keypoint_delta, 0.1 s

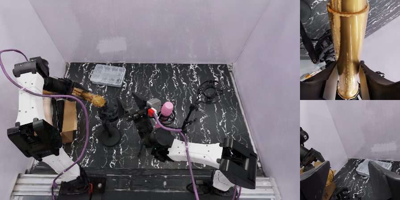R -80 543 350, -39 -41 83, 79 31 52, 64. L -287 646 426, 54 80 25, 34 -48 81, 33. Camera 899, 1 85 53, 100 -1 0

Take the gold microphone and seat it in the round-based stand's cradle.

R500500500 L536468509519488479549457531
